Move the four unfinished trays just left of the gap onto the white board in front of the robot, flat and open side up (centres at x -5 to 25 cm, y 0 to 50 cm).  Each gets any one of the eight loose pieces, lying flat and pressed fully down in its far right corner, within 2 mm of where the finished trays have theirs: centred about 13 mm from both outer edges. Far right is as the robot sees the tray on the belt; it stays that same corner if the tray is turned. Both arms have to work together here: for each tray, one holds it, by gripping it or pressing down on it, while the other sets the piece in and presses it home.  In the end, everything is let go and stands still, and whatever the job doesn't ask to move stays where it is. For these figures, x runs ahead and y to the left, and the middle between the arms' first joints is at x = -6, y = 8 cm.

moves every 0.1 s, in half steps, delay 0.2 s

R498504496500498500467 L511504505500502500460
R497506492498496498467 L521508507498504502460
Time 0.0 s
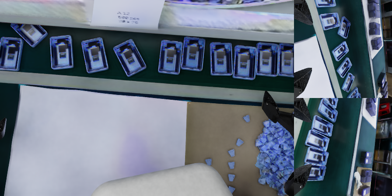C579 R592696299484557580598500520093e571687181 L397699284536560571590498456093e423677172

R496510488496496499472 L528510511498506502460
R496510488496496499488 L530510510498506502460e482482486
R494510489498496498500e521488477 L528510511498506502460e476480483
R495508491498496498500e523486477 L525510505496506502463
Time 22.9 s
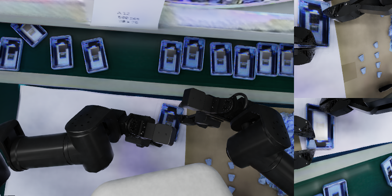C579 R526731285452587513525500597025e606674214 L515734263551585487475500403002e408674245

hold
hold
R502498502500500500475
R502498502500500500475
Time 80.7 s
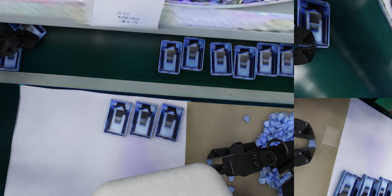C579 R549733245451587490481500598017e623649181 L410732346536585538572500431002e393663240

L498496502
hold
hold
hold
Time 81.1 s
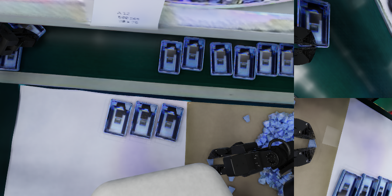C579 R549732245451587491481500598017e623649181 L410730347537585538572500431002e392662240

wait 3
R474482514500502500500 L513480474500510500498
R447464529500506500500 L528462448500518500498
R424450540502508502500 L536454435500524500498
R421446542502508504500 L539454428500526500498
R423446540504506503500 L536456433500526502498
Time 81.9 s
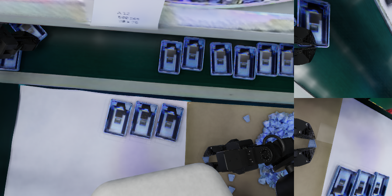C579 R544728248452587491484502599017e622653185 L414725340540585535566499425002e388660236

R428450539504506501500 L532456437502524502498
R443470530 L524476453502518500498
R456486522502502504500 L516494466500512500498
R470498516 L513504472498510500498
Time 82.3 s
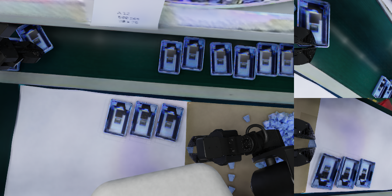C579 R531719255451587494490501600017e616665195 L421716328545585528553500415002e382655228

R472502516500504500500 L515502474500510500498
R472502516 L513504476500510500498
R470502514502502500500e472526520 L515506474500510500498
R472504516502504500500e472524518 L515506474500510500498
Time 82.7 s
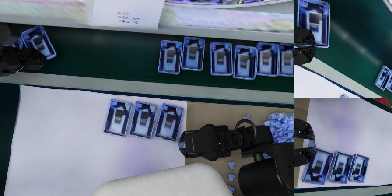C579 R525718258450587496492500600017e612670201 L424716322547585524547500412002e381654225

R472506514 L515508472500510500498
R472504516500502502500 L515508474500508502498
R472504516500504502500 L515508474500508502498
R472504516 L515508474500510500498
